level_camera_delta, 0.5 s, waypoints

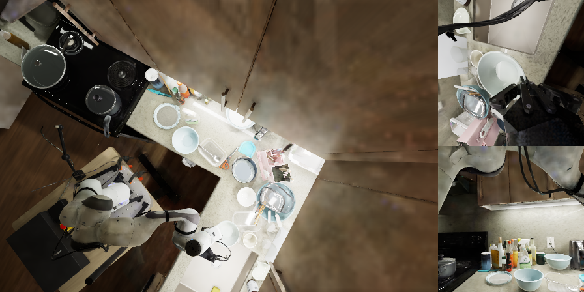R -19 1206 -438, 27 95 -13, -92 30 24, 5. Camera 1555, 0 100 6, 100 0 0

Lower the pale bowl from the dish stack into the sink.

R500603326505521492495
